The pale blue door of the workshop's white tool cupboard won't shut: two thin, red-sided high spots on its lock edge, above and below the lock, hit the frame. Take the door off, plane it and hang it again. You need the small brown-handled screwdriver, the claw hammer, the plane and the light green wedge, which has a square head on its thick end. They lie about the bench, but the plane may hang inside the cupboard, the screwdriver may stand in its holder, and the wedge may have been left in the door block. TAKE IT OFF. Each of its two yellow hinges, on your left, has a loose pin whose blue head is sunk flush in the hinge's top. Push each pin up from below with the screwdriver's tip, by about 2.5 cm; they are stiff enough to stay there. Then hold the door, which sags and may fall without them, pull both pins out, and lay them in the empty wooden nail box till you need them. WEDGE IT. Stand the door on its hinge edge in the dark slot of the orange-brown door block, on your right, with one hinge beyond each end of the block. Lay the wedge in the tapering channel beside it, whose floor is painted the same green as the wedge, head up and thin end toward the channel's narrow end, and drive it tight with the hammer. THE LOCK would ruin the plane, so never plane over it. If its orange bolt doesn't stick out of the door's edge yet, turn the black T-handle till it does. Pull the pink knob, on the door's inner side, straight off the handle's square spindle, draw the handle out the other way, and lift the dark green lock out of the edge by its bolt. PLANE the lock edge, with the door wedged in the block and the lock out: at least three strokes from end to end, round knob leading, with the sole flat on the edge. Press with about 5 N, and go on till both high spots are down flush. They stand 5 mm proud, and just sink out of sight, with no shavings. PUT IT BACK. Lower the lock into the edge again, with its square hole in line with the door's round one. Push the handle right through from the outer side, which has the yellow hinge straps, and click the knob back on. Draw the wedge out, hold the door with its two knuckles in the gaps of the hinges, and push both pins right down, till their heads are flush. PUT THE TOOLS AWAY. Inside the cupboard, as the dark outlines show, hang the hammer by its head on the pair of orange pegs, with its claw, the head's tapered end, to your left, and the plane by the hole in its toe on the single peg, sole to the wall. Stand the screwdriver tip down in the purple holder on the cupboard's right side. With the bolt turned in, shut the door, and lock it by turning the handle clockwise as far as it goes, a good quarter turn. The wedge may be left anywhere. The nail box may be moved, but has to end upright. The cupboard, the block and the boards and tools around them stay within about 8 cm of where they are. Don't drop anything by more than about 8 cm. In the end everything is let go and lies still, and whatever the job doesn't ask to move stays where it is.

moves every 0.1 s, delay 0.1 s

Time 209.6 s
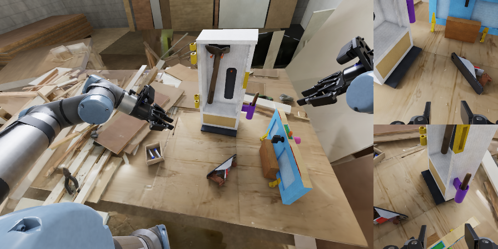C548 R589594352451577541562497579050 L474622358569572508516495401040

R526527477498478500500 L542520481498459498500
R523543476498475499500 L545524480497456500500
R515535483499482499500 L540519481498460499500
R513549482499479499500 L546524479497455499500
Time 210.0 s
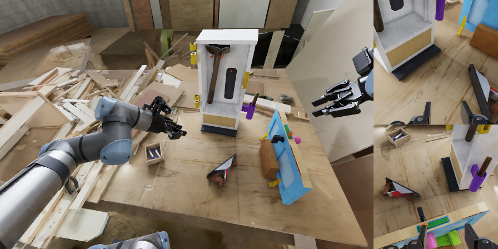C548 R597602346444579527542499591050 L485628354562572530550493414040

R508538487500484500500 L539519482498461498500
R507552484500481500500 L547524479498454499500
R504541488500486500500 L538519483499462498500
R504542488500486500500 L548525479498455499500
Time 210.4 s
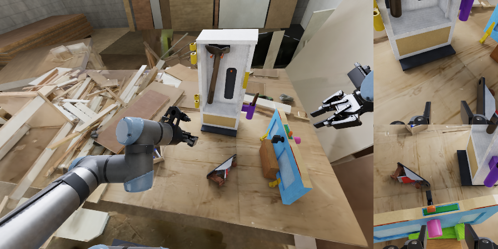C548 R600612342441579518528499596050 L495634350548574547576491436040

R503542489499486500500 L557531476498450499500
R503532491499490500500 L567538472497446499500
R502523494499493500500 L574542470498443499500
R501513496500496500500 L579545467499443500500
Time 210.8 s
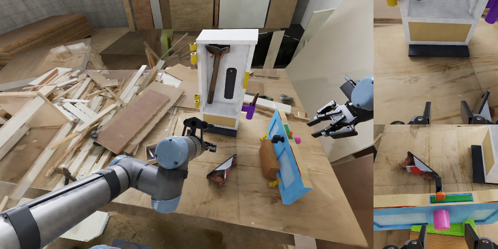C548 R601622340440579511518500598050 L507642345526576559595490471040

R501507498 L583548466499443500500
R500503499 L585550464499444501500
L587552463499444501500
L579547466499450502500
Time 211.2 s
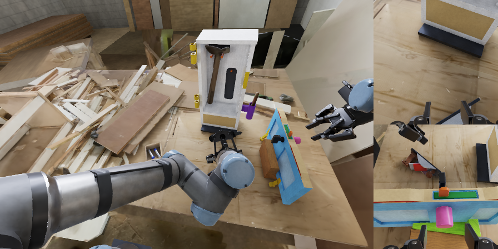C548 R601624339439579509515500599050 L525653339499578562598490515040

L570542470500456502500
L551530477500468502500
L532519485501479501500
L517510491501489501500
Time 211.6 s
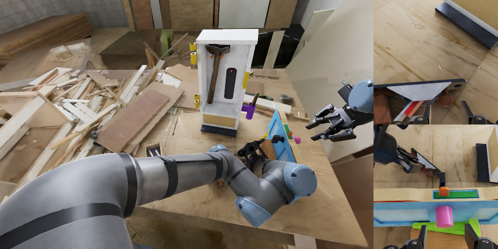C548 R601624339439579509515500599050 L542663332476579556587491549040

L508505496501495500500
L504502498
L502501499
hold
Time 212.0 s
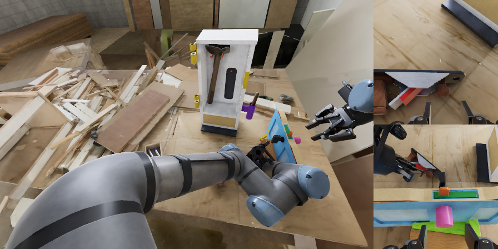C548 R601624339440579509515500599050 L545665330472579555583491555040

hold
hold
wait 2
L497508505
L495516509
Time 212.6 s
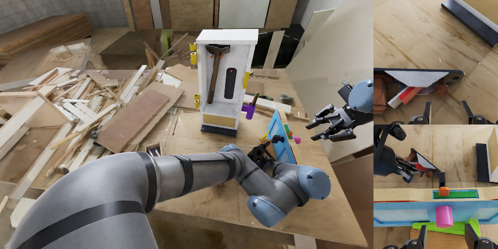C548 R601624339440579509515500599050 L545665330472578555583491555040

L490530517
L487541524499499501500
L486542525
L487540524
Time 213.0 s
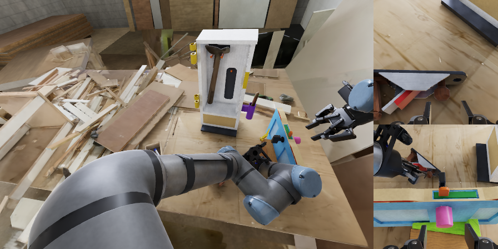C548 R601624339440579509515500599050 L543670334472578555583491555040

L489532520
L491526516
L493518511
L495511507
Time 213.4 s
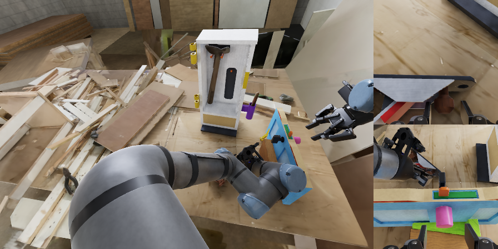C548 R601624339440579509515500599050 L541678339471579555583492555040

L497507504
L498504502
L499502501
hold
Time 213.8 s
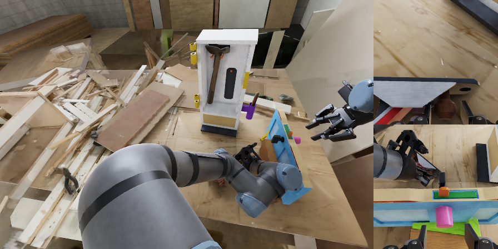C548 R601624339440579509515500599050 L540680340471579555583492555040

hold
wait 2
L500500500500500500460
L500500500500500500460
L500500500500500500460
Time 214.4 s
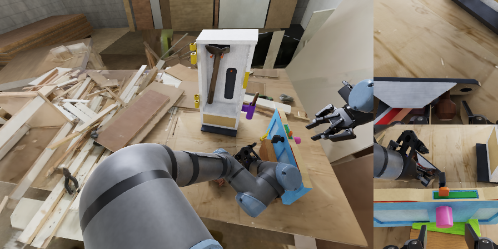C548 R601624339440579509515500599050 L540681340471579555583492555040

hold
L500500500500500500471
L500500500500500500472
L500500500500500500472
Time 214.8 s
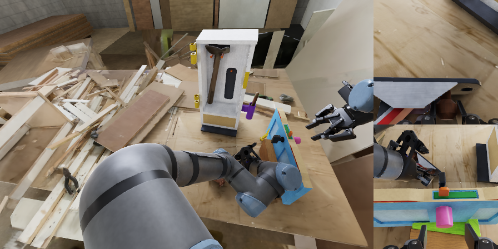C548 R601624339440579509515500599050 L540681340471579555583492555028

L500500500500500500472
L500493500
L500486500
L499479499493495493490
L499472500487490486490
L499474500479484477490
L498477499473480471490
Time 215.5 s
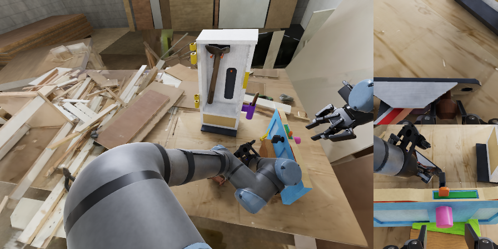C548 R601624339440579509515500599050 L539677340473582549581492559028

L498481499468477467490
L499483499466476464490
L499484499466475462490
L500485499466475461490
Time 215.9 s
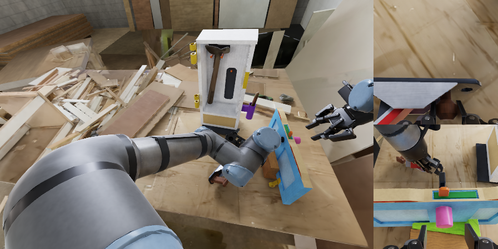C548 R601624339440579509515500599050 L538674339489597523566489575028

L500490499470475458490
L500494500473476456490
L500497501477475454490
L500499502479475452490
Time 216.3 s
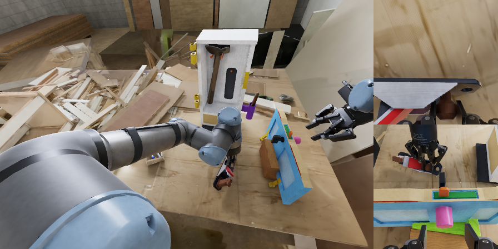C548 R601624339440579509515500599050 L538672339521598498545492589028

L499500502481475452490
L498500502481475451490
L498500502484478457490
L498500501486481463490
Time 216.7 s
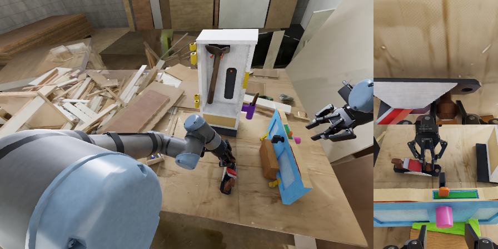C548 R601624339440579509515500599050 L538673339558581491522495597028

L498498501491487474490
L498498500494492484490
L499498500497496491490
L499499500499498496490
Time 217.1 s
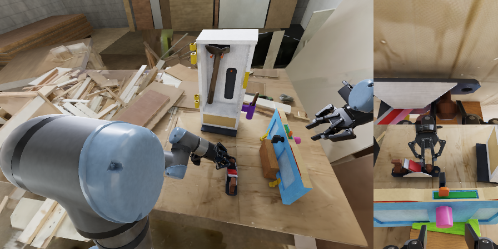C548 R601624339440579509515500599050 L538673340577563493509500600028

hold
hold
hold
hold
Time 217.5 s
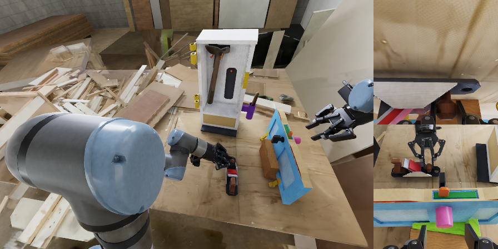C548 R601624339440579509515500599050 L537673340579561494508500600028

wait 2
L500504500
L500509500
L500514500500500500490
L500517500
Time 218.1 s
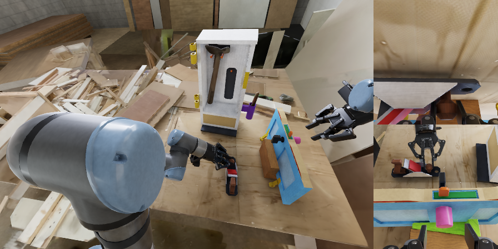C548 R601624339440579509515500599050 L537674340579561494507500600028

L500515500
L500510500
L500506500500499499514
L500503500500499499512
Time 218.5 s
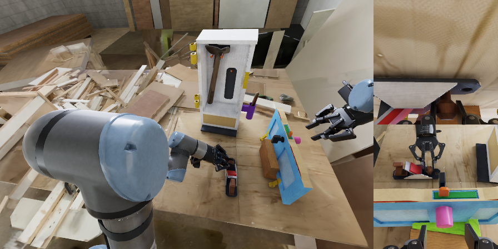C548 R601624339440579509515500599050 L537677340579561494507500600028

L500502500500499499512
L500501500500500500512
L500500500500500500511
hold
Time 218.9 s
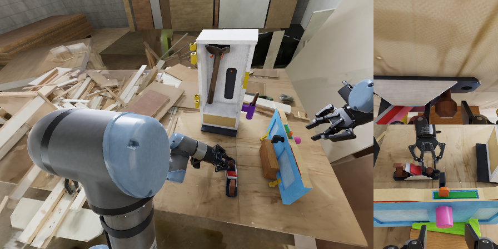C548 R601624339440579509515500599050 L537678340579561495507500600040

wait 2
L495492500
L491484501
L482468502501501500500
L475455502
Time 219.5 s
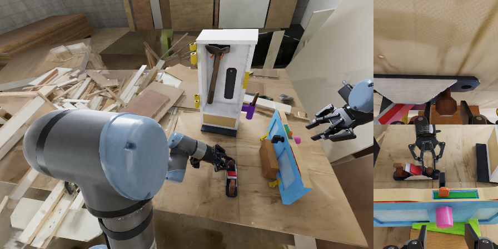C548 R601624339440579509515500599050 L537676340579561494507500600040

L484449502516513499495
L496447502531525499495
L511450502547538498495
L522453504558547497490
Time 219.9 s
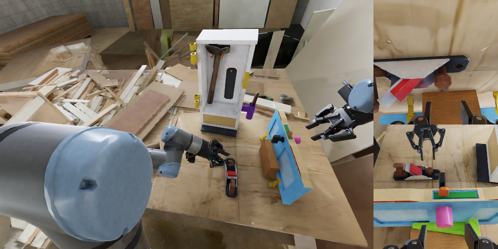C548 R601624339440579509515500599050 L533665340579561494516489598038

L530457503564553497500
L534459504567556497500
L536460504568558496500
L537460504568559496504
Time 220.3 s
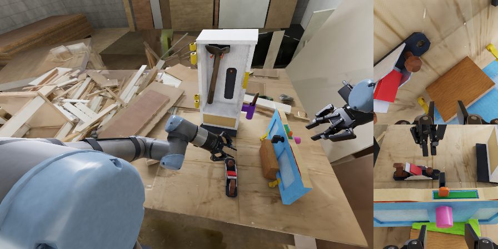C548 R601624339440579509515500599050 L539655341577563493551445567030

L537460503568560496505
L537460503568561496505
L537460503567561495505
L537460503567562495500
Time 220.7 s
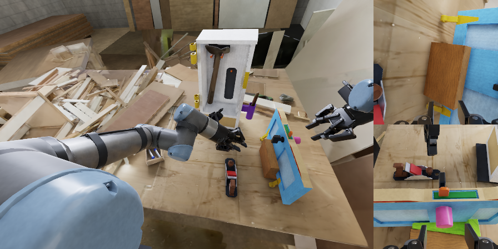C548 R601624339440579509515500599050 L547646342575566491566425498034

L537460503566562495500
L537460503566563494500
L537461503565563494500
L538462503565563494500
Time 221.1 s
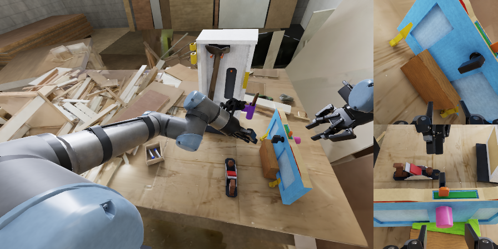C548 R601624339440579509515500599050 L556637343573568490543444430035

L533467503557556495500
L529471503549549496500
L520480502534534497500
L513487501521522498500
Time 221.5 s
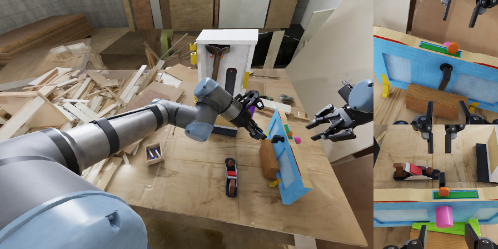C548 R601624339440579509515500599050 L564629344571570490500486401035

L508493500511512499500
L504496500505506499500
L503498500503502500500
hold
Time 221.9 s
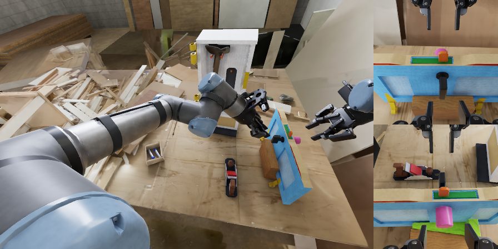C548 R601624339440579509515500599050 L566626344570571489486499401035

hold
hold
hold
hold
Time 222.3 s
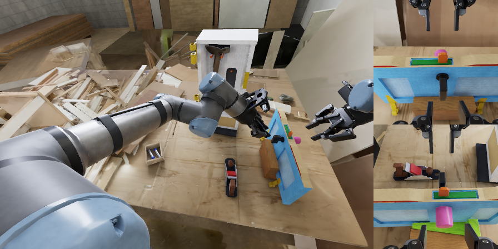C548 R601624339440579509515500599050 L566626344570571490485501401035

hold
hold
R498504500 L503504499
R495509501 L507507498
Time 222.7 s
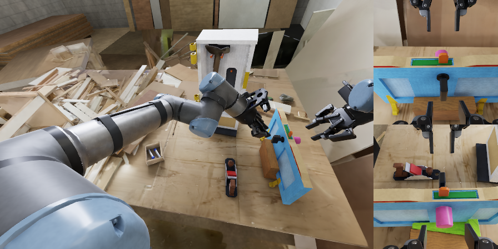C548 R601624339440579509515500599050 L567626344570571490486500401035

R489517502 L515514497499501500500
R484523504 L521520496
R481528504 L526523496
R479532505 L530525496
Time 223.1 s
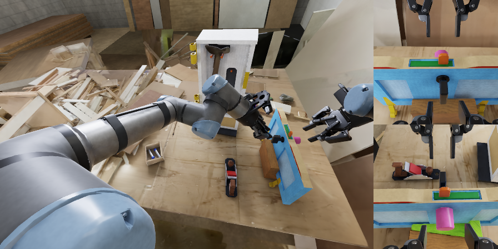C548 R599627339440579509515500599050 L569629344570571489485500401035

R480529504 L527523496
R482526504 L524521496
R487518503 L517515497
R492511502 L511509498
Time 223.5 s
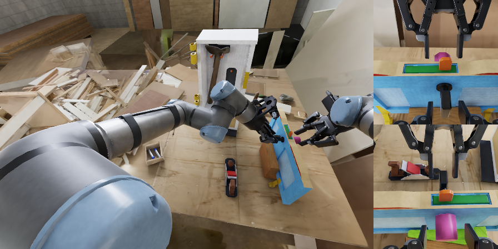C548 R594634340440579509515500599050 L576634343570571489485499401035

R495506501500500500460 L506505499500501499465
R498503501500500500460 L503502500500501499465
R499502500500500500460 L501501500500501499465
hold
